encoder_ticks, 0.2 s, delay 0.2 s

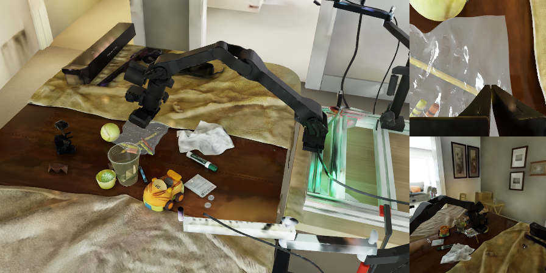R joints 6 143 121 -47 4 9, 562 45 67, 35 -2 -94, -6 -100 0, 0. Camera 53 1079 900, 22 -76 -62, -96 -28 0
2112,3679,3423,1512,2088,2145,0

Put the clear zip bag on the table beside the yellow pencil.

2110,3714,3439,1533,2086,2143,0
